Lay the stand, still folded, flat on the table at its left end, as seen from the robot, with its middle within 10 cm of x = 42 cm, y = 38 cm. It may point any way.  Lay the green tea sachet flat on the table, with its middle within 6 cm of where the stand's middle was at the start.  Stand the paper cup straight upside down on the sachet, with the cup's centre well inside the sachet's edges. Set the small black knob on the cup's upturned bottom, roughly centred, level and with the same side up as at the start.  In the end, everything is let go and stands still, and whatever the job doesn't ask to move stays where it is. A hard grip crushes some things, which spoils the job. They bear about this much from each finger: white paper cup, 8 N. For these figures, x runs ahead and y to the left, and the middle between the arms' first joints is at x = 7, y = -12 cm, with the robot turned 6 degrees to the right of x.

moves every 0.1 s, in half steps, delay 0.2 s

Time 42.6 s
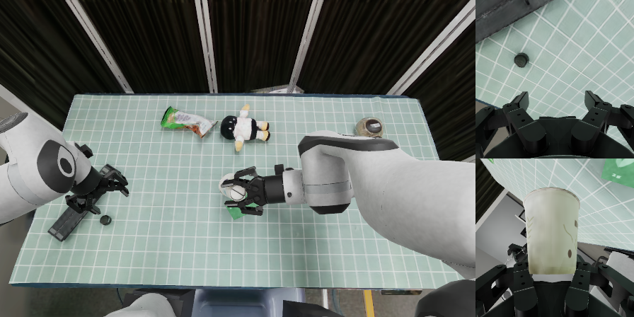C566 R494674299404528497519556420047e565554239 L413683292518596480582497558080e437546221

R507516495465514485500 L441554464522506521500
R507518495467514484500 L446570466517506519500
R508520494467512484500 L451580473513506516500
R508522492468512486500 L455586480511506515500
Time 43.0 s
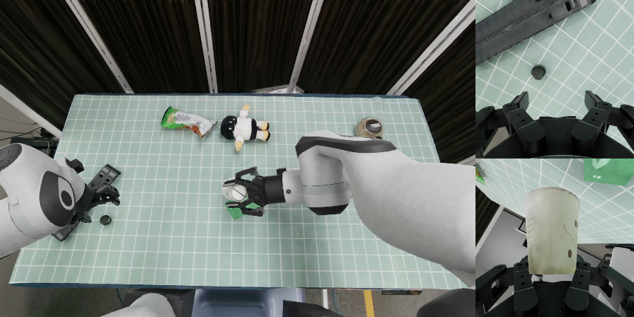C566 R495676299406534498517542411047e565554238 L405689288508599493583497556080e437545218

R507518491473508488500 L461580484507506510500
R509530492470510487500 L470558487501504508500
R509538492468510486500 L479538492
R509544492467508484500 L486520497
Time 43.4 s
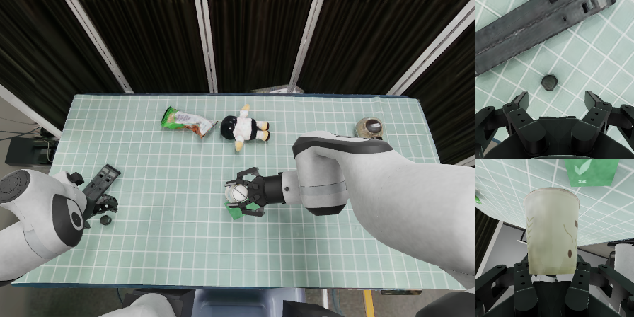C566 R496679300408539499513529405047e564554238 L400698285501600501583498555080e434546224

R507538491473504488500 L488510498
R505536491476504491500 L489506500
R503534497479504492500 L489506500
R504536498479504492500 L491506499
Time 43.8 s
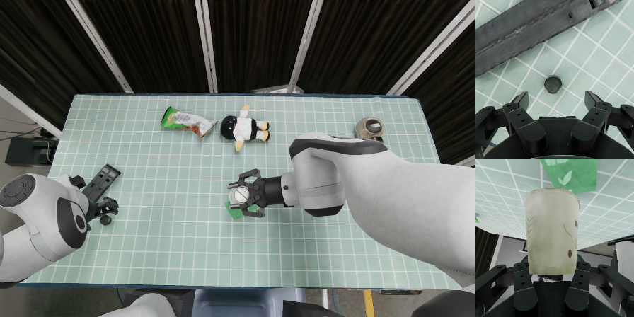C566 R497683299410544498510516402047e564554239 L399701285500600501583499555080e433547229

R502536499479502492500 L494506501
R502534499479502492500 L496506502
R501534502479502492500 L499504503
R501530502483502492500
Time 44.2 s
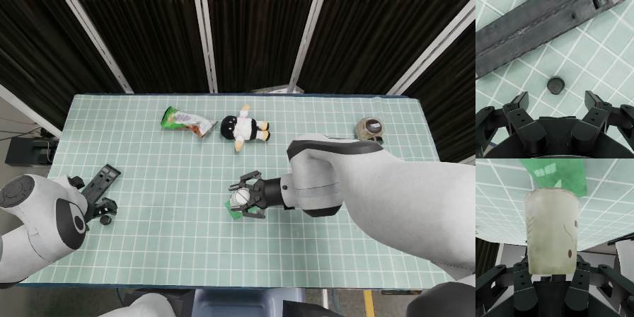C566 R498686299411546498507508401047e564555240 L398702284500600501584500555080e432547229

R501526502486500493500
R500520500491500495500
R500516500492498497500
R500514500494498496500
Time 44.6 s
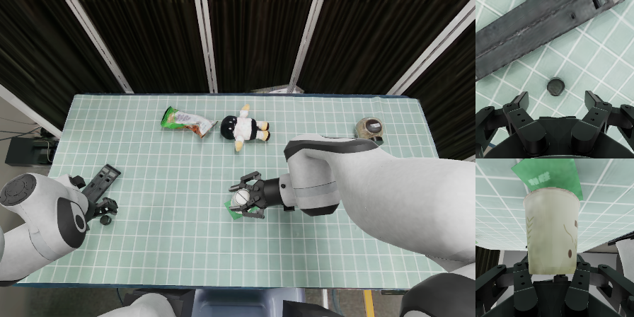C566 R498688299412548497505502400047e563555242 L398702285500600500584500554080e432547230

R500514500494498496500
R500512500
R498510501
R500506500
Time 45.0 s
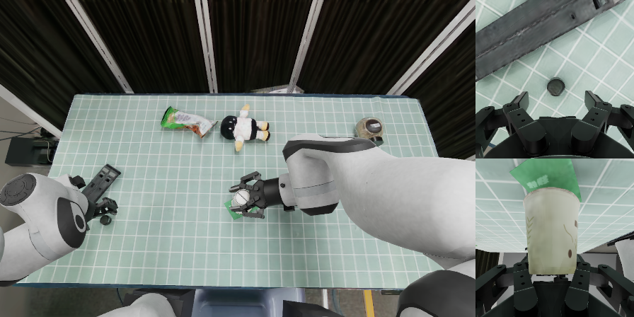C566 R498689299413549495506500400047e563556242 L398702285500600500584500554080e432547230

hold
hold
hold
hold
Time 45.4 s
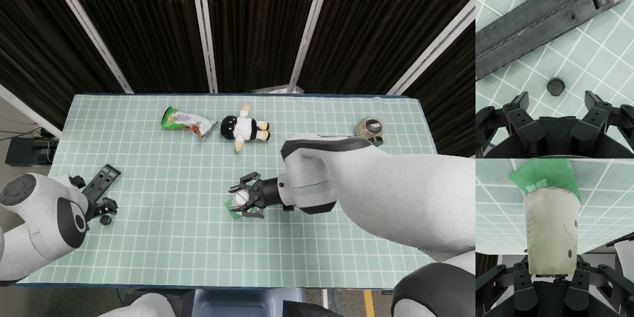C566 R498690299413550494506499400047e563557244 L398702285500600500584500554080e432547230

hold
R500506500 L500508500500500500476
R498512501 L500518500500500500476
R497518499 L498524501499500498480
R497516499 L499524498499500498489
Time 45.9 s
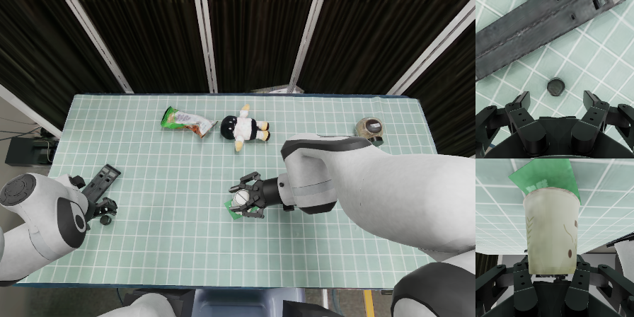C566 R498691299413550494506499400047e563557244 L398702285499600500584500554072e432547231

R496518500 L502526499
R496518502 L501528502
R496518502 L502528504
R496520502 L501530506
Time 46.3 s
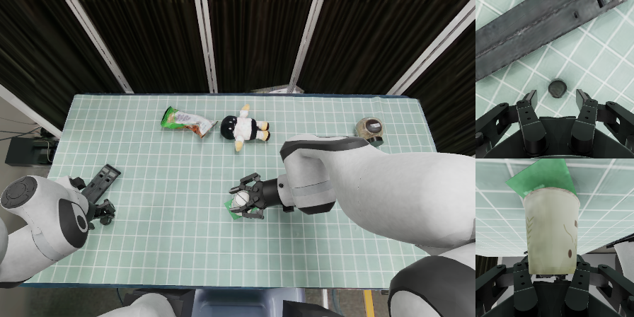C566 R498692298414550494506498400047e563558245 L397704284499600501584500555056e431548233

R496518502 L501528506
R497514503504500505500 L501522506
R497508503506500504500 L500516504
R497504503506500504500 L498512505
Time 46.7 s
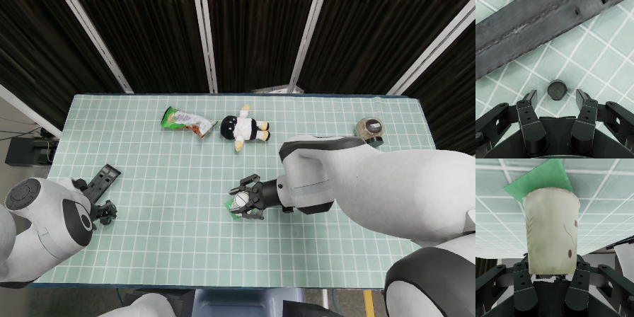C566 R498694298414550493506497400047e563559247 L397707284500600501584500555056e430549237

R497502503506500504500 L498508505
R498500505506500504500 L498508505
R497500503 L500508504
R497500503 L501506502
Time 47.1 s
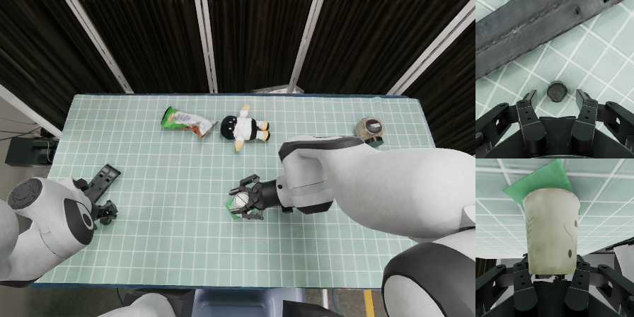C566 R498695298414550493507498400047e563559248 L397708285500600500584500554056e429549238

L501504502
hold
hold
hold
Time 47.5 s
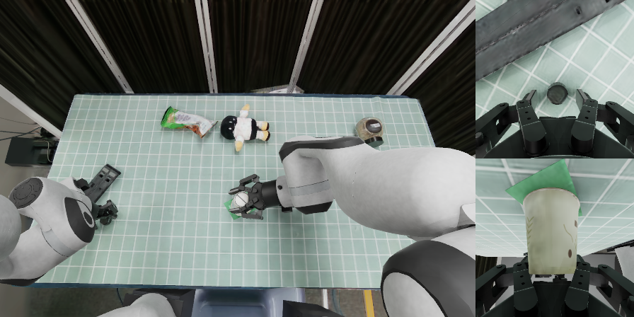C566 R498695299413550494507500400047e563559248 L397709285500600500584500554056e429550240

hold
R500498500498500501538 L503498501500500500462
R500498500498502501538 L502498499500500500462
R501498502500502500534 L502498499500500500466
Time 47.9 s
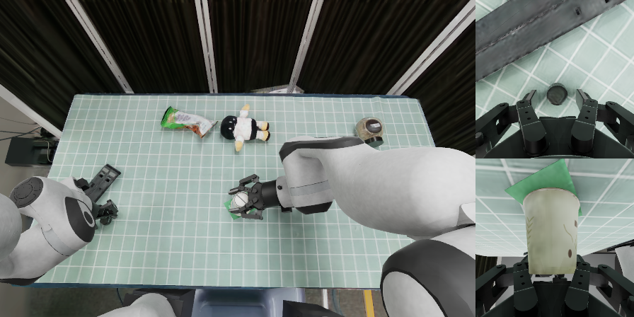C566 R498695299413549494506500400049e563560248 L397709285500600500584500554054e429550240

R501498502500500500526 L499498498500498500475
R502498499500500500518 L499498498500498500484
R502498499500500500509 L499498498500498500491
R517490499 L513472501500502500491
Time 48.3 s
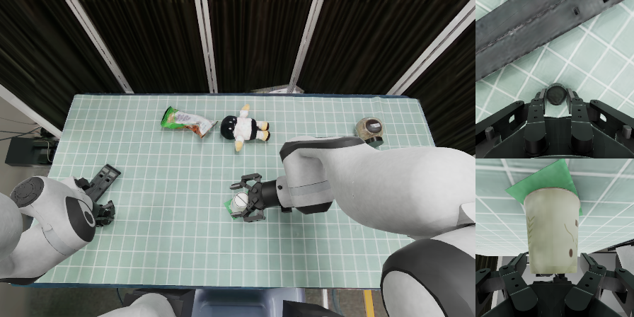C566 R498695299413549495506500400080e563560248 L397709285500600500584500554027e429550240

R532482499 L530446504500506500491
R541476500 L540430507500508500490
R549470498 L562426508500512500490
R554462494 L579430505502516499490
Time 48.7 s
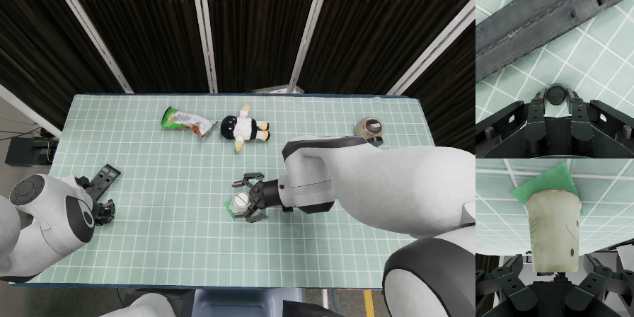C566 R499695300412548496505500400085e564559248 L398707287499600500585501552027e430549237

R554458488 L590438502499520498490
R562450487496498495500 L597444504499522498490
R569442483496498495500 L597446504498522501490
R576436485496498495500 L595448503498522501490
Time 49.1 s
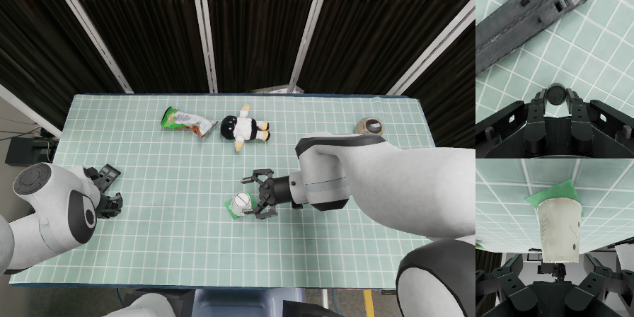C566 R507692302412547496505501400085e566558246 L408698290500600501589499545027e435546226

R578432484496498495500 L593448504498522501490
R580432483496498495500 L590448502498522501490
R577434482496498495500 L590448502498520501490
R577436482496498495500 L590450502498520501490
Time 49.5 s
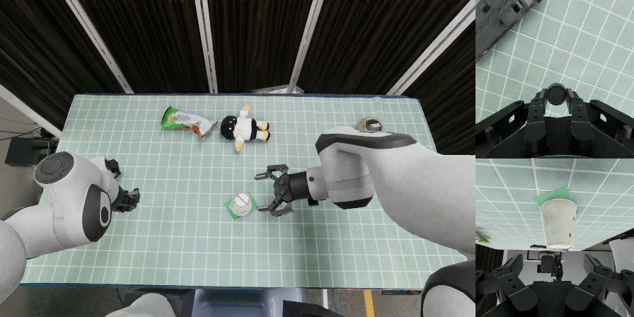C566 R517684303412547496505501400085e569555240 L422691293500600501594499534027e440545216

R575436483495500493500 L590452502498520501490
R574438484495500493500 L589454503498520501490
R551452482495500493500 L589458505498520501490
R527468482496498495500 L591462504498520501490
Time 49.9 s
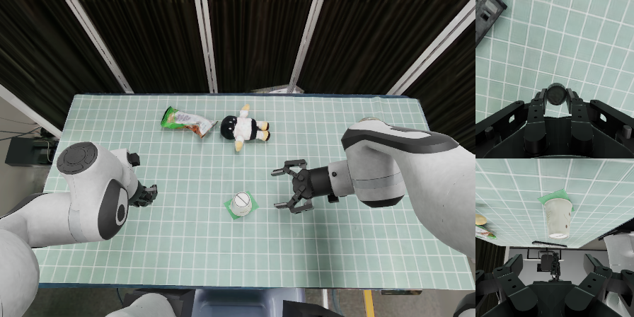C566 R529676303412547496505502400085e571552234 L435685296500600501597499523027e442546209

R509482481496498495500 L591466504498518501490
R500492480494498496500 L592474502496516502490
R498496481493498494500 L593480499496516502490
R498496481493498494500 L593486499496516502490
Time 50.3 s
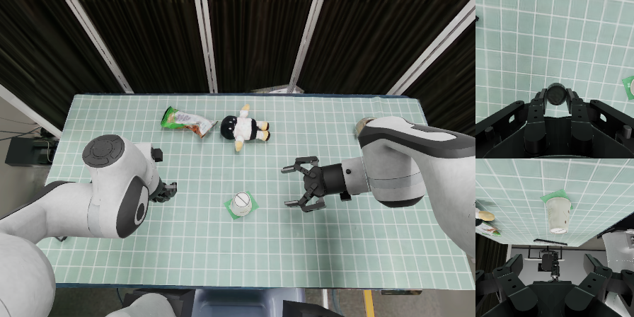C566 R534672303412547497505502400085e572550230 L450681298501600502599499512027e442546205

R500494485496498495500 L594490496496514502490
R498494490 L594496496494514502490
R498496494 L594500496494514502490
R497498497 L595502498493514503490
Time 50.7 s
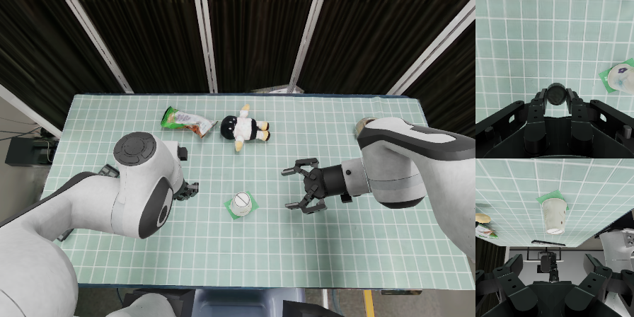C566 R534672302413548495506500400085e572550229 L464678298501600503600499502027e443546205

L596504500493514503490
L597504502493514503490
R501504502 L597506502494514502490
R502504504 L597506502494514502490
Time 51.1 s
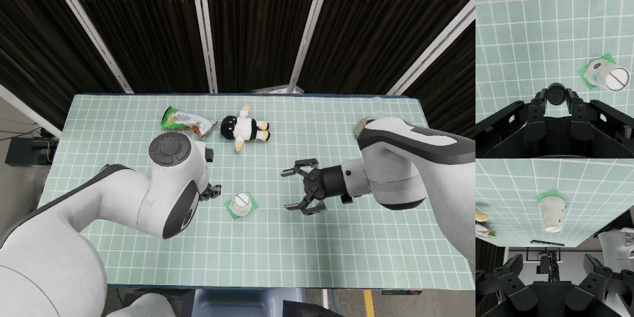C566 R533671301413549494506499400085e571549227 L479678298501600503600499494027e445546208

R502504504 L590506502494512502490
R502504504 L569506503494508502490
R502504504 L556514504494508502490
R502504504 L544518505494506502490
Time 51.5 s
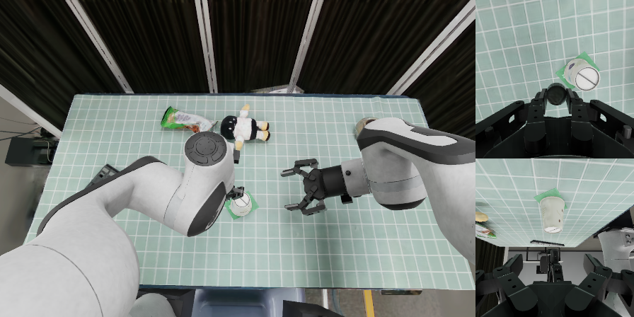C566 R533671301413549494506499400085e571549227 L493678298501600502599499485027e448545214

R502504504 L537522506495506504490
R502504504 L534522507497504503490
R501504502 L527520508
L524516509500504504490
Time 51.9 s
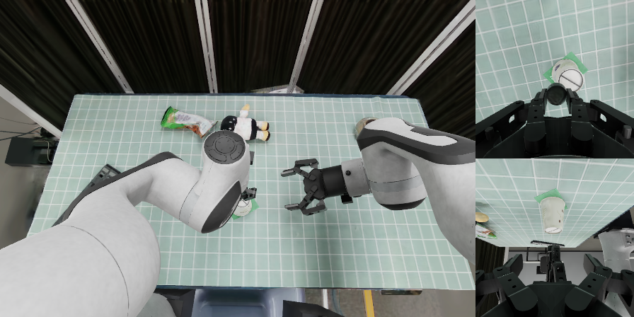C566 R534671301413549494506499400085e571549227 L500679298502600500598498482028e450546218

L519514509
L517514510
L517512510502504504490
L516512511
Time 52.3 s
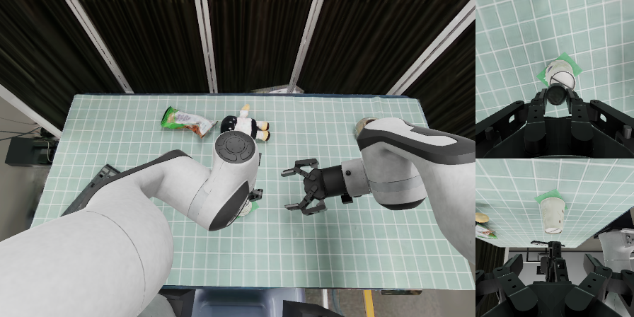C566 R534671301413549495506499400085e571549227 L504681298501600499598499480028e452546222

L510510509
L504508509
L501506508
L499504507
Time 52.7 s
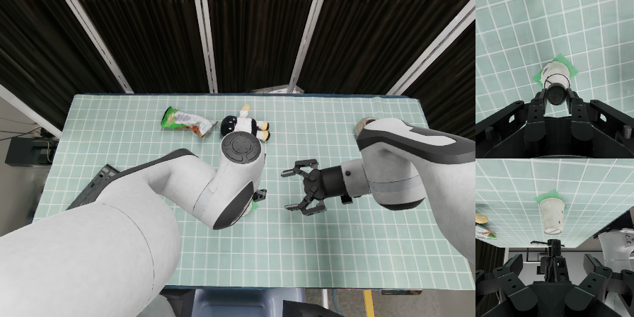C566 R534671301413549494506499400085e571549228 L506682298501600499598498478028e452546224

L497504508
L497504508
L499504507
L498502505
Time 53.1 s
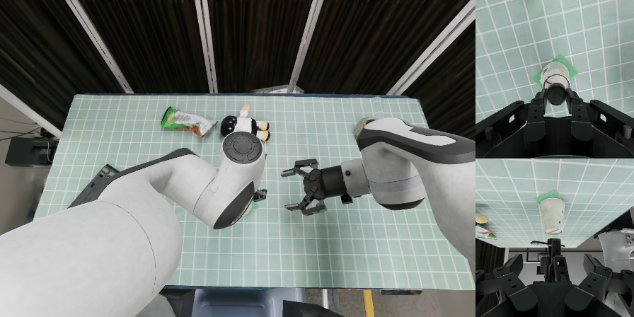C566 R534671301413549494506499400085e571549228 L506683299501600500598499478028e453546225

L498502505
L497500503
L497500503
hold
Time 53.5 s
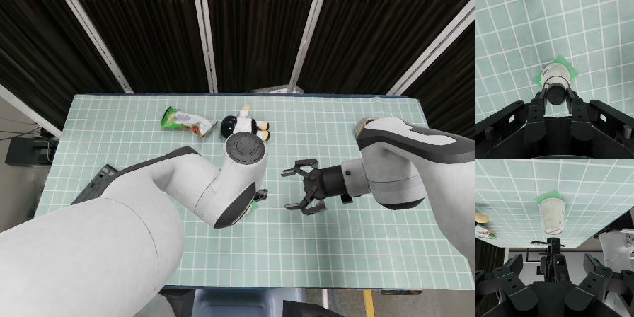C566 R534671301413549494506499400085e571549228 L507683299500600500598500478028e453547226

hold
hold
hold
L499506498
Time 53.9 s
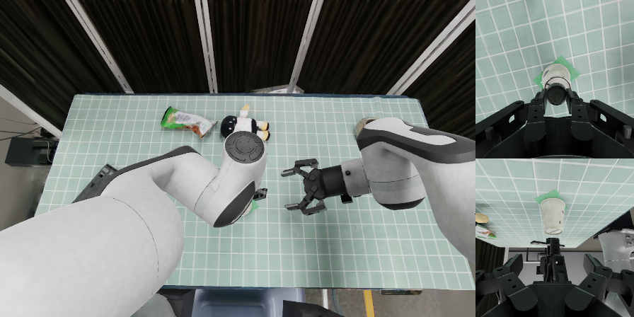C566 R534671301413549494506499400085e571549228 L506683299500600500598500478028e453547226

L499512498
L499516498
L500520496
L500522496
L500520496
L498514496
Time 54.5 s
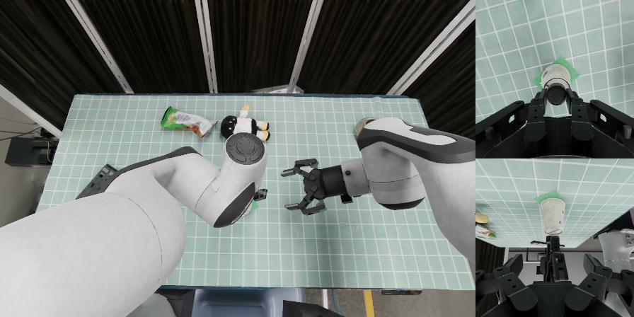C566 R534671301413549494506499400085e571549228 L507685299500600500598500478028e454547228

L497510497
L497504497
L497502497
L497502497
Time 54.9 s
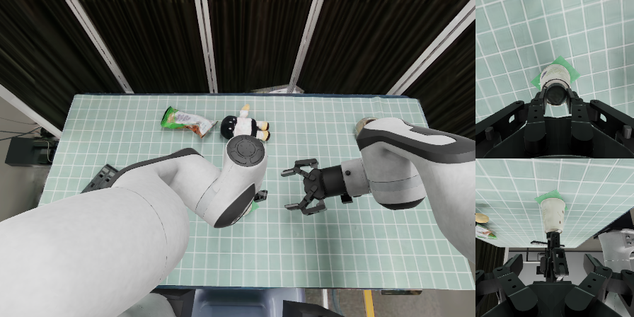C566 R534671301413549494506499400085e571549228 L507687299500600500598500478028e454547230

L497502497
L497502497
L497502497
L497502497
L497500497
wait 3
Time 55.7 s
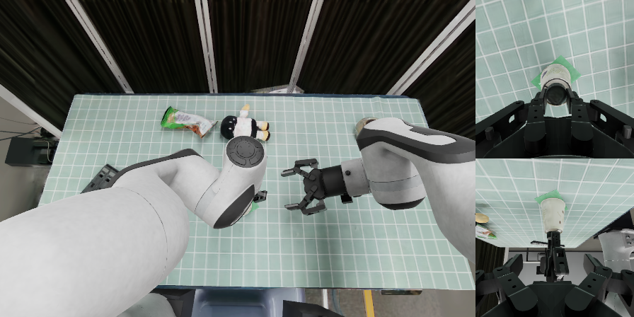C566 R534671301413549494506499400085e571549228 L507687299500600500598500478028e454547230

L500498500500500500533
L500498500500500500533
L500498500500500500531
L500498500500500500522
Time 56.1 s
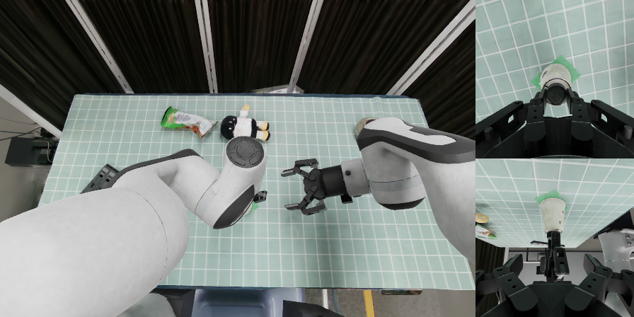C566 R534671301413549494506499400085e571549228 L507687299500600500598500478029e454547230

L500480500500500500514
L500464500500500500506
L499434498
L498406496
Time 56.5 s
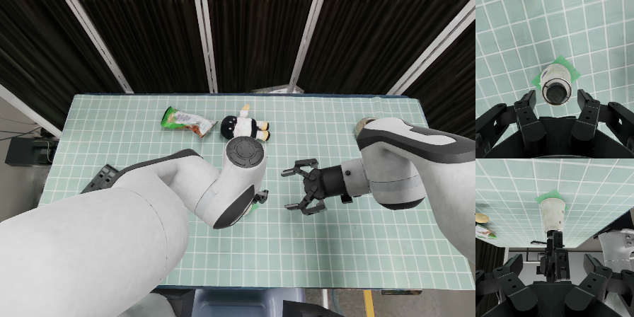C566 R534671301413549494506499400085e571549228 L507687299500600500598500478060e454547229

L499382494
L503366492
L504398489
L505434487497504497500
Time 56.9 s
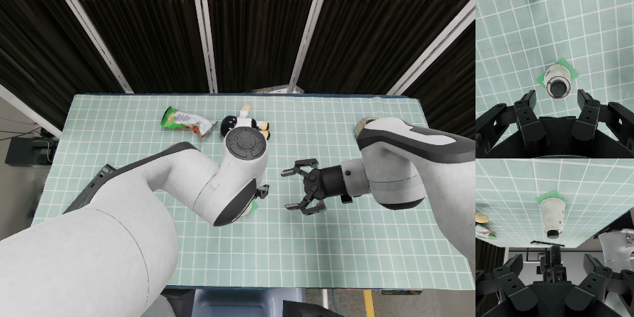C566 R534671301413549495506499400085e571549228 L506676300499600502598501480060e452546221

L504470485494504496500
L506490484492504497500
L508498483490504498500
L506498484492504497500
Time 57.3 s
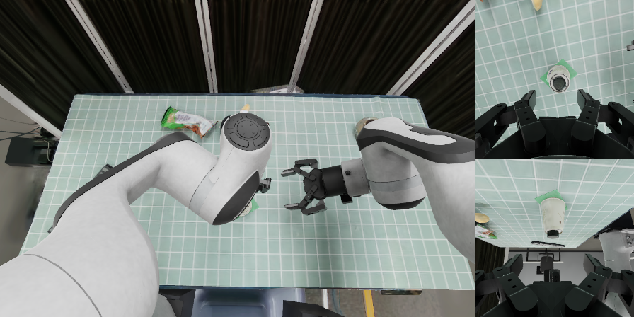C566 R534671301413549495506499400085e571549228 L506666301499600504598502480060e449546212

L508498488492502497500
L507496495
L506496498
L505496502
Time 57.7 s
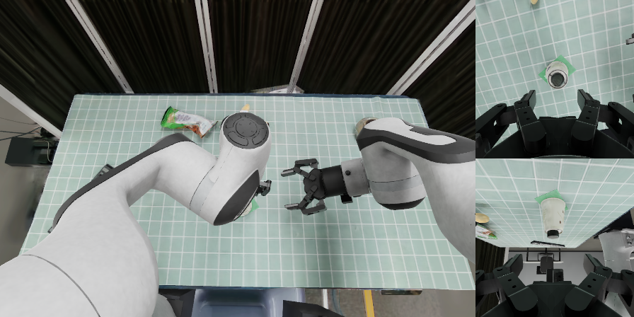C566 R534671301413549495506499400085e571549228 L506666299500600501598501478060e449546212

L503498503
hold
hold
hold
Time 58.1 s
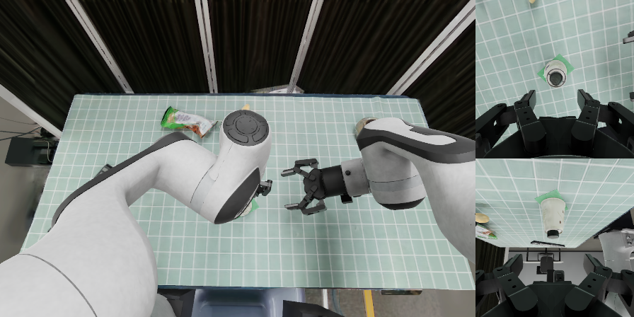C566 R534671301413549495506499400085e571549228 L507666299500600500598500478060e449546212

hold
hold
hold
hold
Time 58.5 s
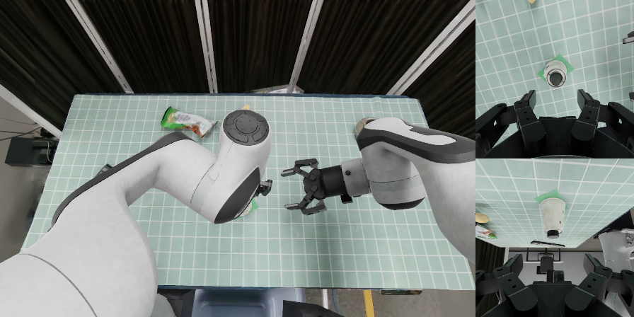C566 R534671301413549495506499400085e571549228 L507666299500600500598500478060e449546212

hold
hold
hold
hold
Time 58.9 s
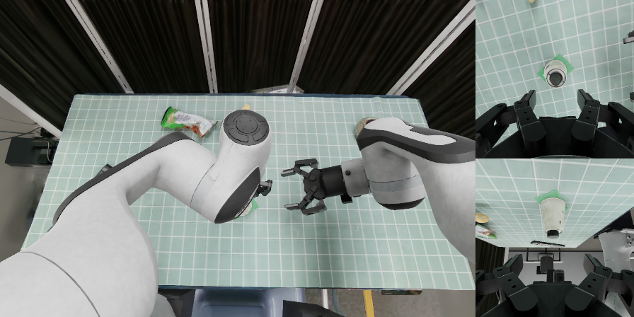C566 R534671301413549495506499400085e571549228 L507666299500600499598500478060e449546213

hold
hold
hold
hold
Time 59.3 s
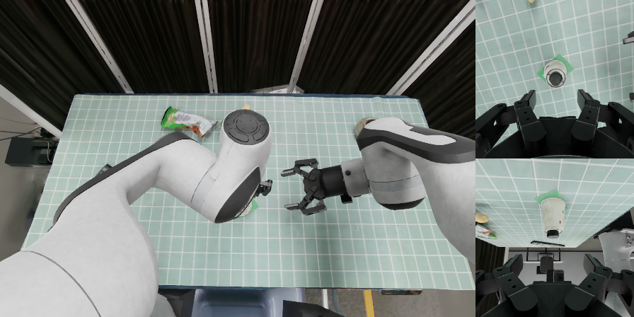C566 R534671301413549495506499400085e571549228 L507666299500600499598500478060e449546213

done
